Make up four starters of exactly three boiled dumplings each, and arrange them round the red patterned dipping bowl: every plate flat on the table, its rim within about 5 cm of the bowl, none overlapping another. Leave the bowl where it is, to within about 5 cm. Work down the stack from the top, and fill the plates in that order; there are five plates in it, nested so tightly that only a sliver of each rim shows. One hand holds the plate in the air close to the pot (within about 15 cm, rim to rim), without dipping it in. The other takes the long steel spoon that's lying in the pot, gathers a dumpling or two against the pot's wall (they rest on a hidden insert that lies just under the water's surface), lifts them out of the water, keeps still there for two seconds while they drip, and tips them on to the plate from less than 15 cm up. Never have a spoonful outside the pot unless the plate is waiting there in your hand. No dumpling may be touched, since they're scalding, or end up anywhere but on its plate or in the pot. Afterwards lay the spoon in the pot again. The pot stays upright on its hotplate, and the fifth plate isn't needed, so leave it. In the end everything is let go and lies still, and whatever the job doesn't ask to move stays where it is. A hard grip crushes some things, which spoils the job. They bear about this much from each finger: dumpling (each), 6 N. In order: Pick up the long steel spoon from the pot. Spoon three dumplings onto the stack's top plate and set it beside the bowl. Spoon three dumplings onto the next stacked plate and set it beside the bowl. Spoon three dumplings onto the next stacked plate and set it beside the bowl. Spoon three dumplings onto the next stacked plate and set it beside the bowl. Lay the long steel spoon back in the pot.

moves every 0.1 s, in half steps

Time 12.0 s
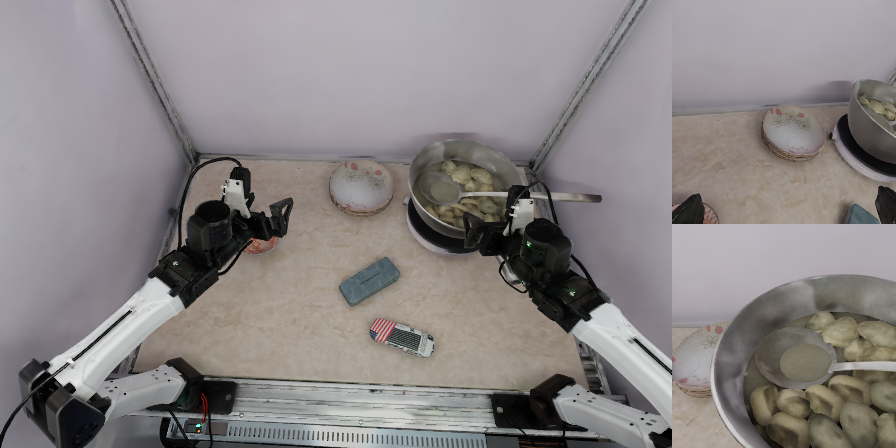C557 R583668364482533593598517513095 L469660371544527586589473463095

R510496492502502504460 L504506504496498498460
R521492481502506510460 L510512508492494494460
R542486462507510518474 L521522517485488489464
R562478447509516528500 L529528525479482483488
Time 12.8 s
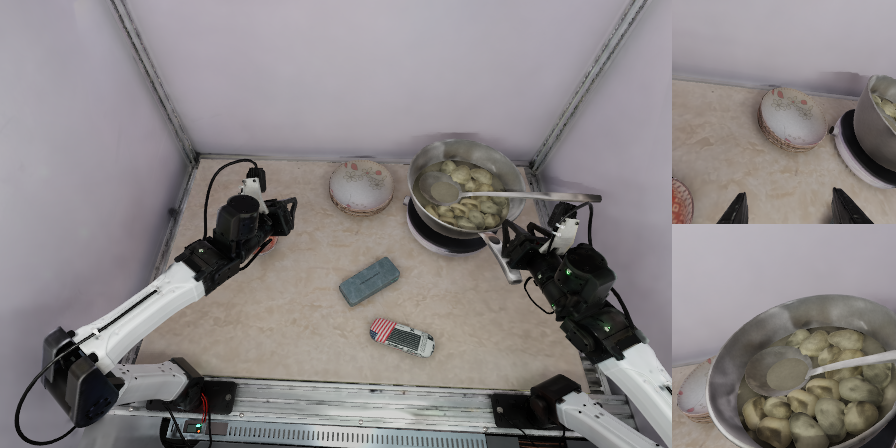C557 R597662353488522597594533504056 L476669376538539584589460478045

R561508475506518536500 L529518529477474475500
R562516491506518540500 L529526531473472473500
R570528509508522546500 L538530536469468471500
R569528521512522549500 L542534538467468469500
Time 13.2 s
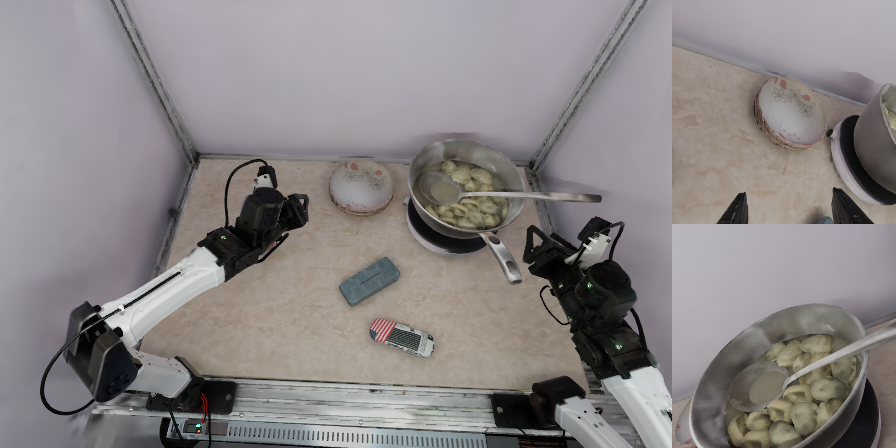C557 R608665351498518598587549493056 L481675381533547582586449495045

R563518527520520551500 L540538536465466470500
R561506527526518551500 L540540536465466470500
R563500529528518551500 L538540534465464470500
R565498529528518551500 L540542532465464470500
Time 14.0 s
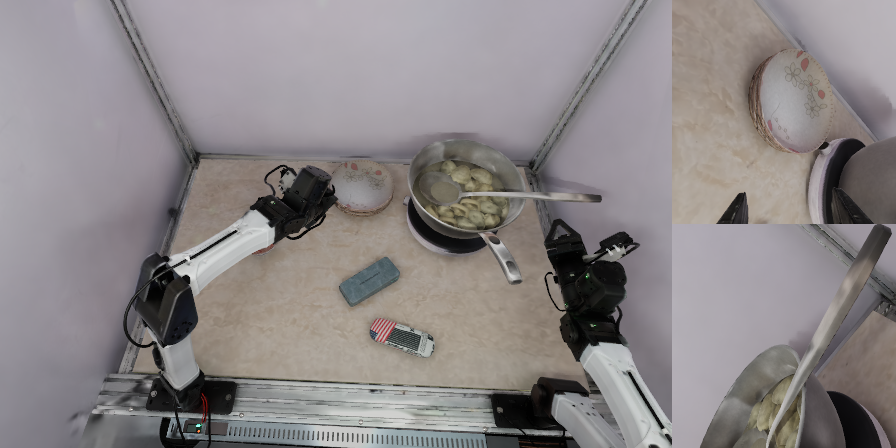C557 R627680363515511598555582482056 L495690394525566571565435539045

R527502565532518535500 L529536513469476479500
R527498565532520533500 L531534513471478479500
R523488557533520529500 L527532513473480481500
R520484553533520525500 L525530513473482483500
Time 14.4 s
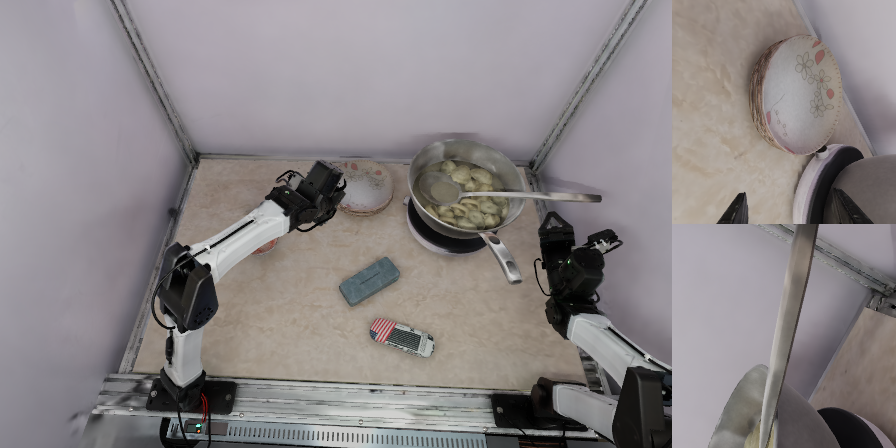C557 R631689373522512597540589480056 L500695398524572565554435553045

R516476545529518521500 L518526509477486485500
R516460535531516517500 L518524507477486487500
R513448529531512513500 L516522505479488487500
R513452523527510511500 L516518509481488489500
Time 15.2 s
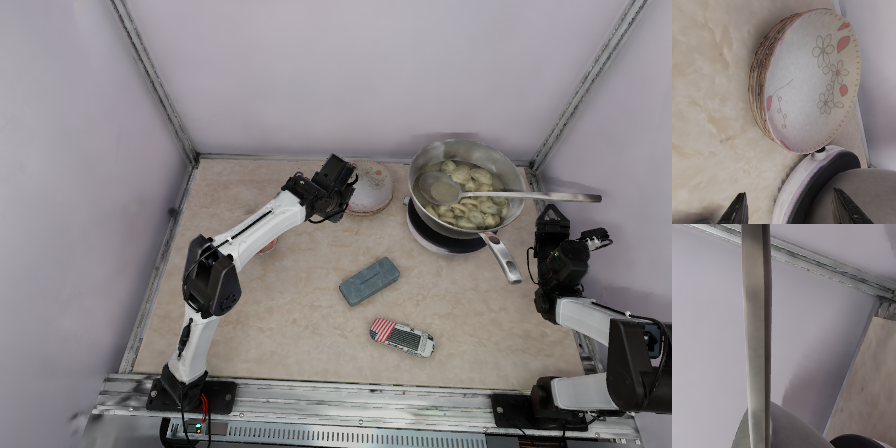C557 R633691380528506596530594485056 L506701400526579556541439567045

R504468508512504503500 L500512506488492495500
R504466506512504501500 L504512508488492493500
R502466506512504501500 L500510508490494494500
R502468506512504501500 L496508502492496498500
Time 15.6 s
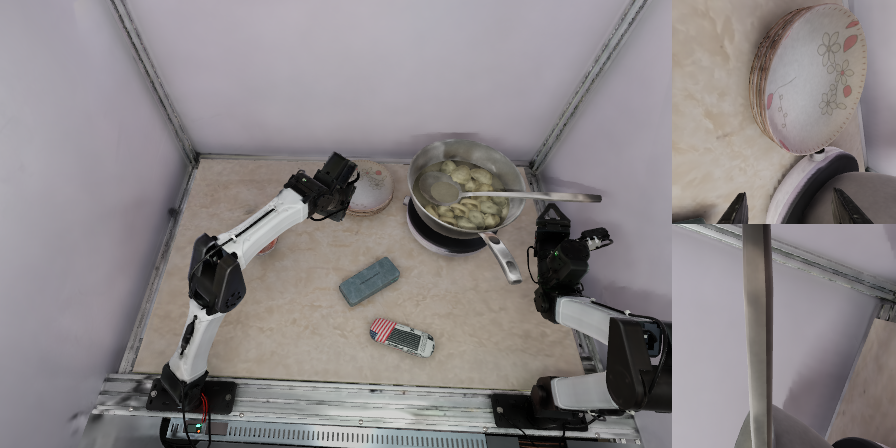C557 R633690380529505596529595486056 L507703401527580554538440571045

R502470506512502501500 L494504500494496500500
R500480504508502502500 L494500500
R502492502 L496500502
L496502502
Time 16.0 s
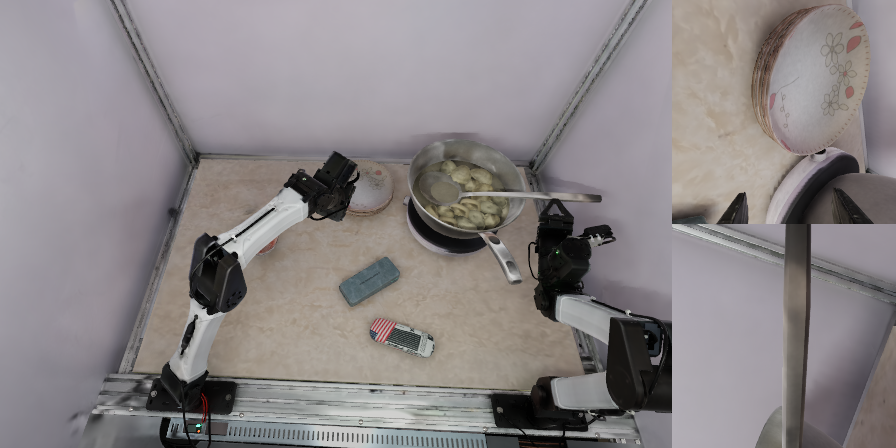C557 R633687381530500595529595491056 L507702401527581553537441572045

L496502502
R498506500 L496502502
R498506500
R498504500
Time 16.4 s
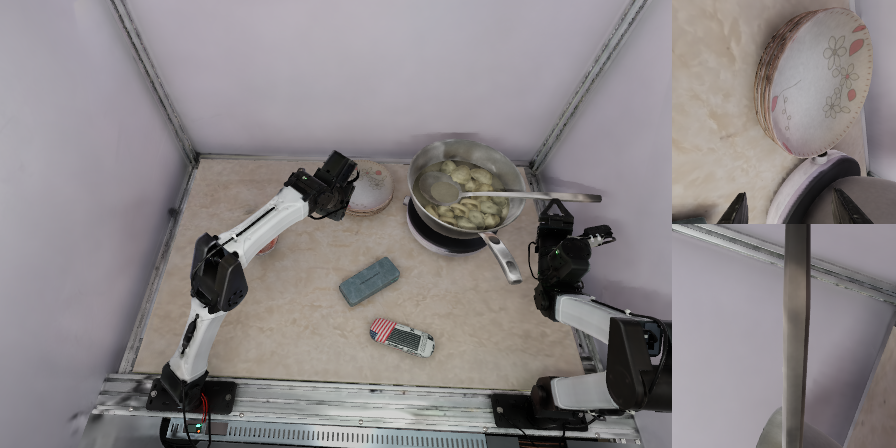C557 R633687381530500595528595491056 L506703402526581552537442573045

hold
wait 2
R502506508 L502508504
R505508518 L502516508
R512510538 L505540520
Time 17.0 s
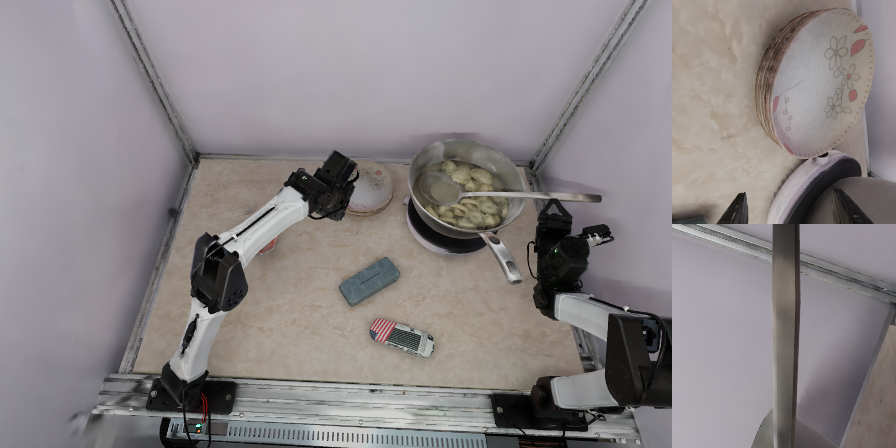C557 R633688383530502595528595489056 L506704402526582552537442573045

R518506553500498500500 L507560532
R521498559 L508576542
R522494553 L508578542500502500500
R520492537 L508560534
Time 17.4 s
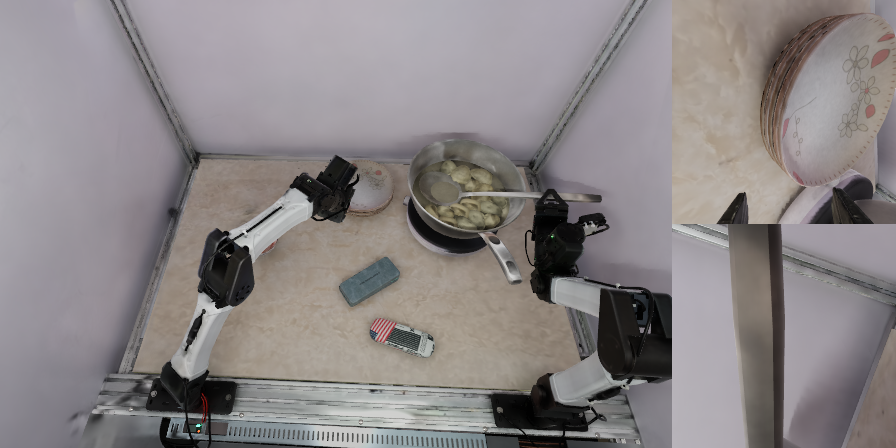C557 R636690392531503595528595488056 L506715407524583550536444575045

R515492531 L511546528
R513494529 L515528525506506498500
R513492529 L517518525508506496500
R513494523 L515512523508504496500
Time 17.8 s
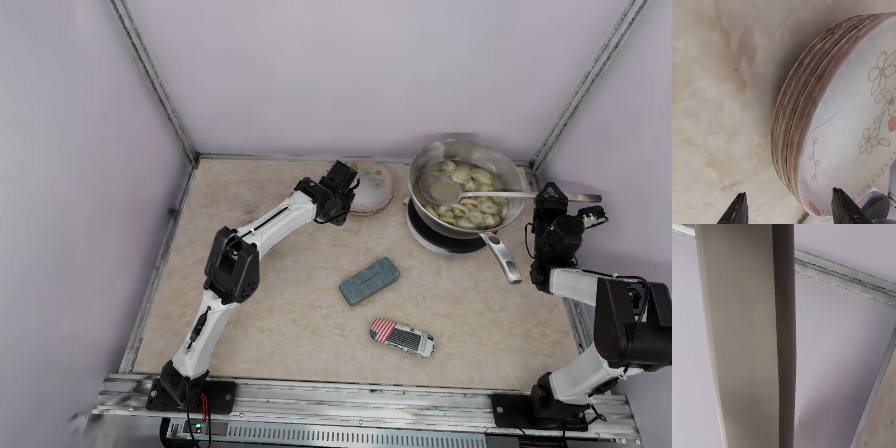C557 R637689396530502595528595489056 L507722409524584549537446575045

R513496515 L513506523508504498500
R513498511 L511504524508504498500
R513498511 L513502523508504498500
R512498509 L511506520506504498500
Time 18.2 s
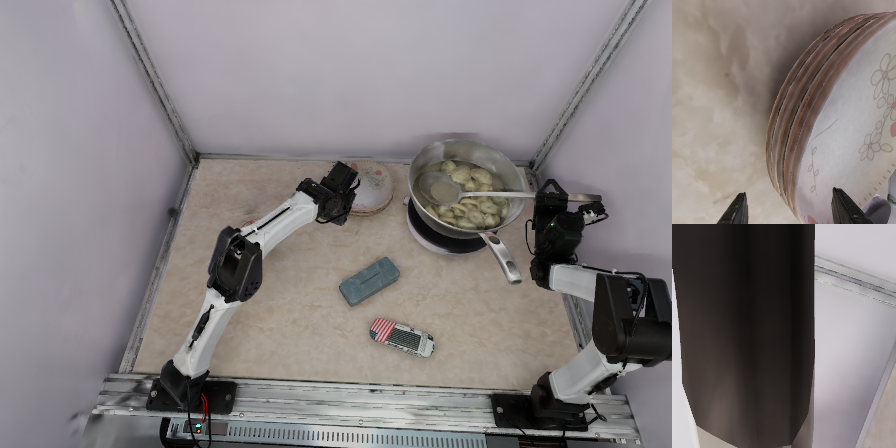C557 R637689398530502595528595489056 L508724411525583549536445575045

R510500508 L511506518506504498500
R508500504 L509504516506504498500
R508502502 L509500514506504498500
R508500502 L509494514506504498500
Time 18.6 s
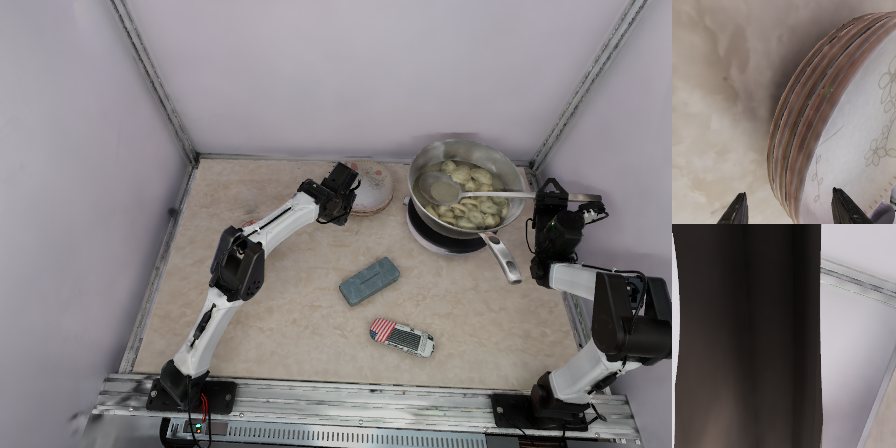C557 R638689399530501595528595490056 L508726412525584549536445575045

R508500502 L509492512506504498500
R506500502 L507492512506504500500
L504494508506502500500
L504494508506502500500
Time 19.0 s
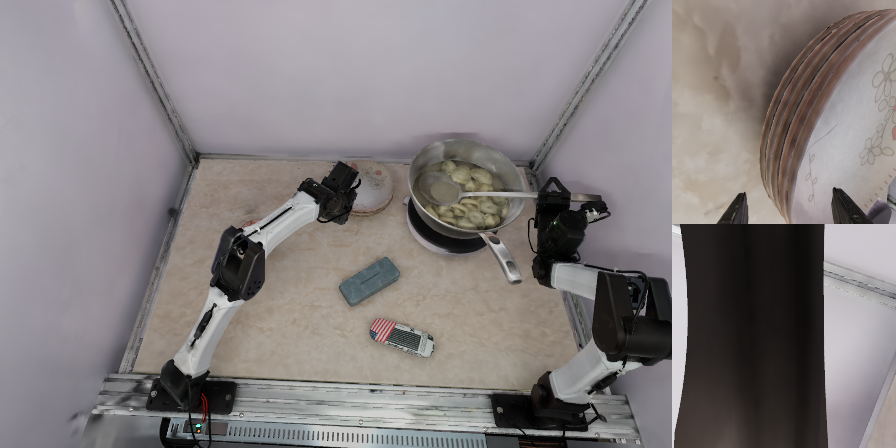C557 R639689399530501595528595490056 L509725412526583550536444574045

L502496506
L502498504
hold
hold
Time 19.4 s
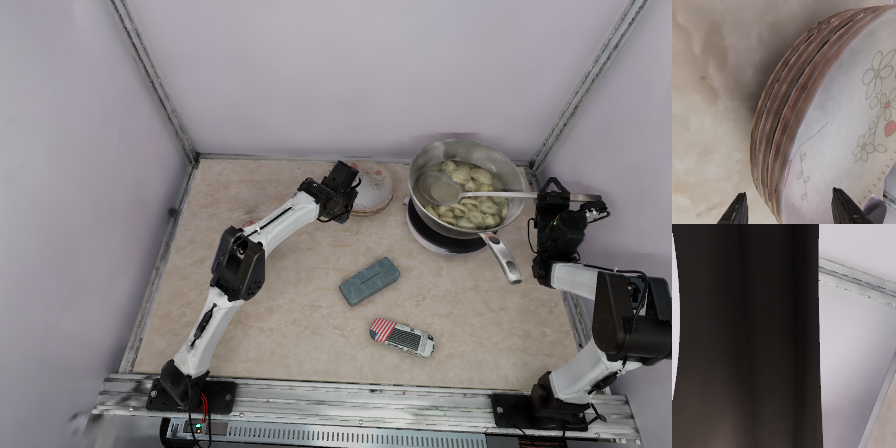C557 R638689399529501596528595490056 L509724413527582551537442573045

L498504498
L496504496
L496504496
L496502496
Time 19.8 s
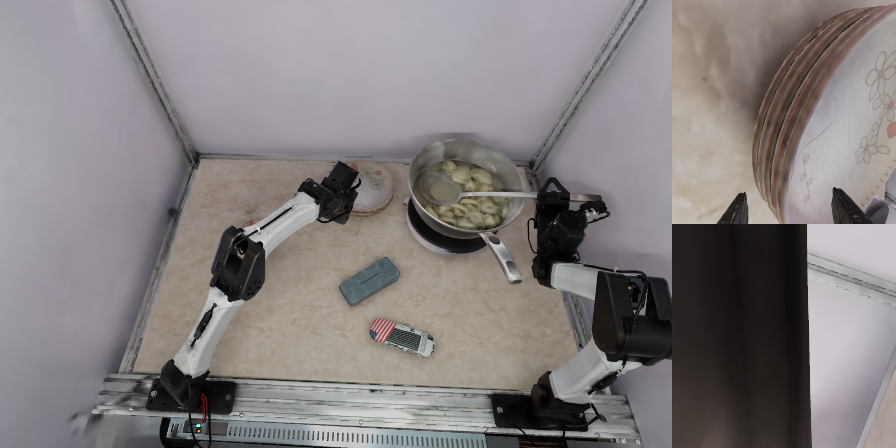C557 R638689399529502596528595490056 L509725413526582551537443573045

hold
hold
L500494500
L500494500
L500494500
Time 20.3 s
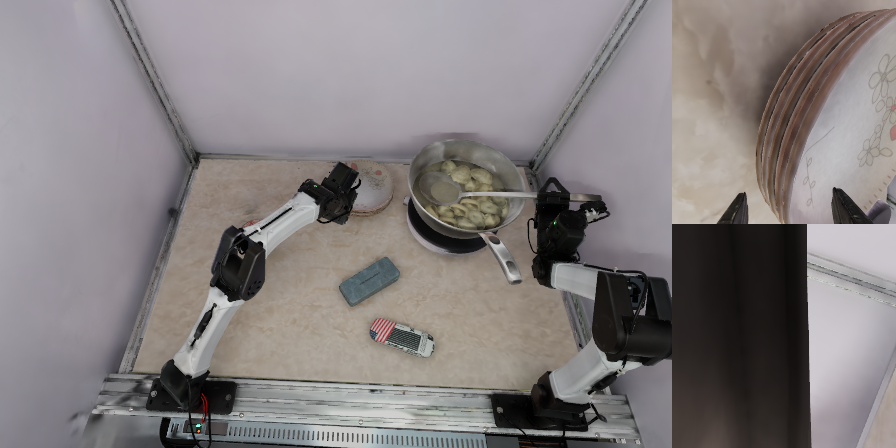C557 R638689399529502596528595490056 L509726413526582551537443573045

R502500500500500500460 L500492498500500500460
R500500500500500500460 L500492498500500500460
R500500500500500500460 L500492498500500500472
R500504498498500500483 L502488502502498496494
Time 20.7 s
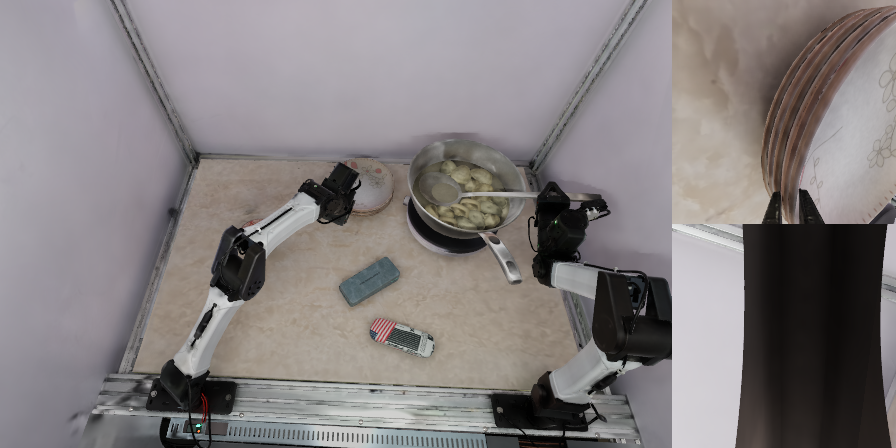C557 R638687400528500596527596492009 L509726413525583550538444573007

R502512496496500500492 L502488502502498496494
R502514496496500498493 L502488502502498498494
R502514496496500498493 L502488502
R502512496 L502488502
R502512496 L500488502
R500512496 L500488502
R502512496 L500490502
R502512496 L500490502
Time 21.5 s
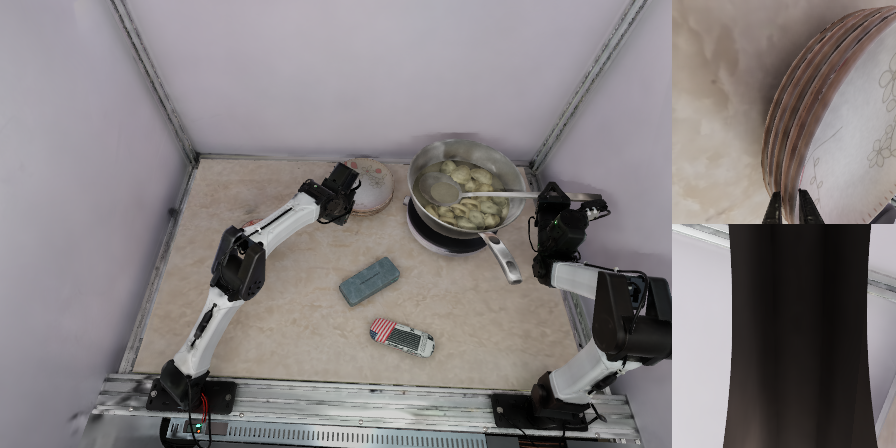C557 R638687400528499596527596492008 L509726413525583550538444573007

R502512496 L500490502
R502512498 L500490502
R500512498 L500490502
R502512498494502498493 L500490502
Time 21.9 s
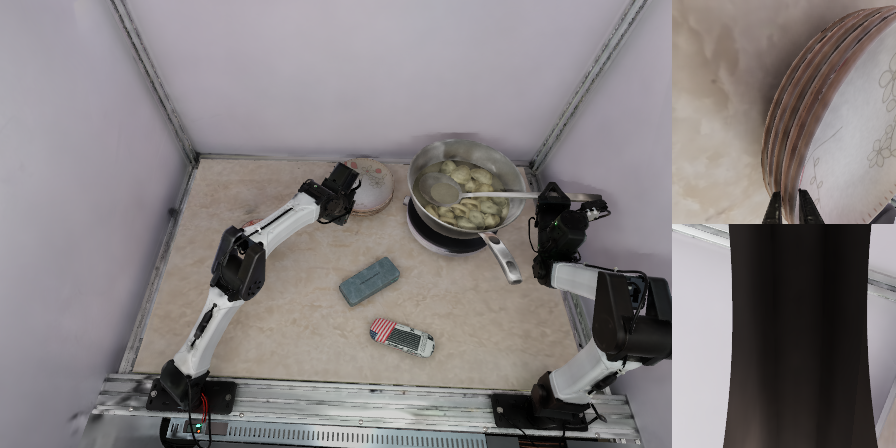C557 R638687399528499596528596493008 L509726413525583550538444573007

R502512498494502498493 L500490502
R502512500494502498493 L500490502
R500512500 L500490502
R498502500 L500490502502500498538
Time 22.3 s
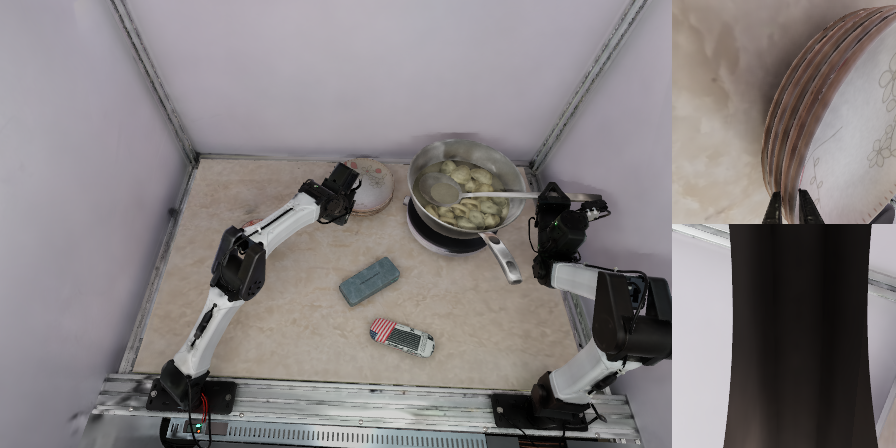C557 R638687399528499596528596493008 L509726413525583550537444574010

R496492498 L500492502502500498538
R492468500 L498486498502502500531
R486446501 L498500492
R480420507498498496493 L491516482494506506500
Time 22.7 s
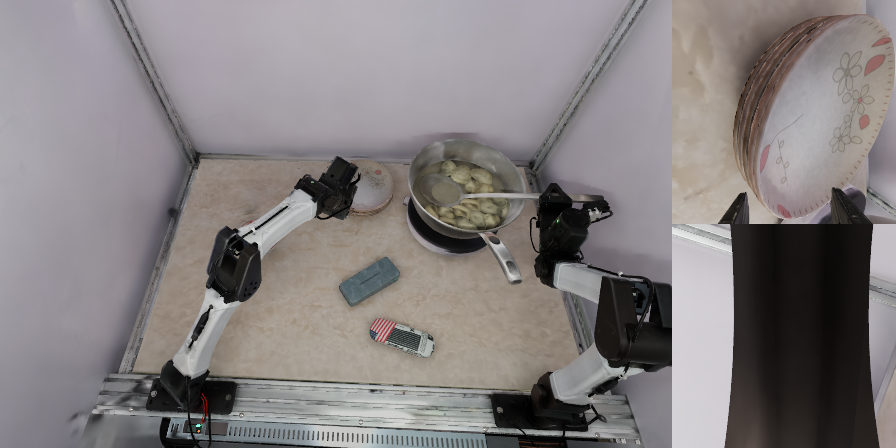C557 R639687398530504595527595487008 L509718414527579555533439572044

R475394513504496494493 L489522474490506508500
R475368523513492483493 L491532476490506508500
R475346531521488477493 L495536484492506506500
R477358527525488481493 L495546486490506508500
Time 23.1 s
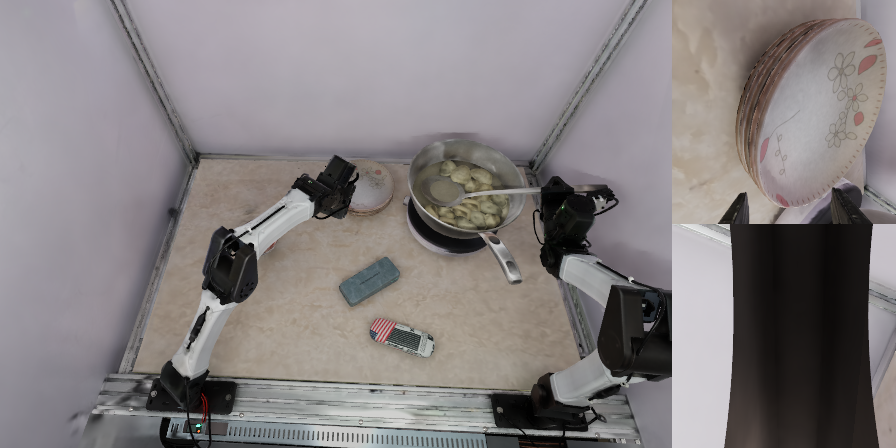C557 R638682401529510595534592480008 L508716412527579555533439572044

R477360523529488483493 L497552488490506508500
R473350525533484480493 L502556494490506506500
R475356521535486484493 L502556494490506506500
R475338527537482476493 L504560498490506506500
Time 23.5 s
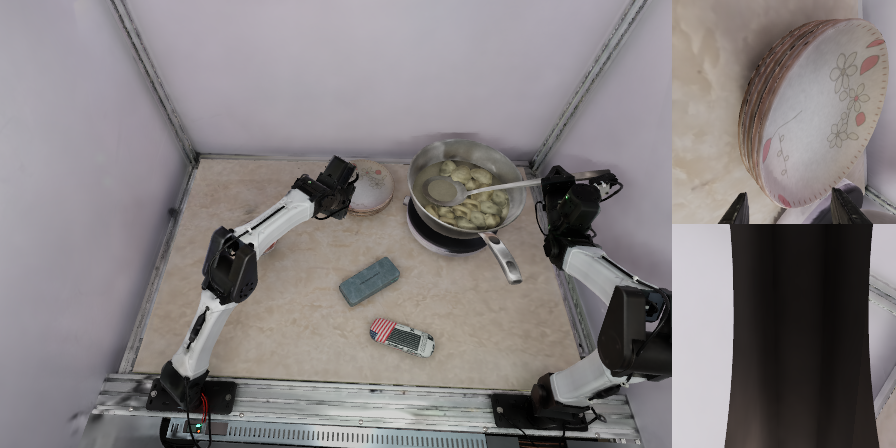C557 R637676404526509596543588480008 L508716412527579555533439572044

R479354519537486484493 L504560496490506506500
R479348523539484482493 L506564500490506508500
R475336527541482480493 L506566500490506508500
R477348523539484484493 L506566500490506508500
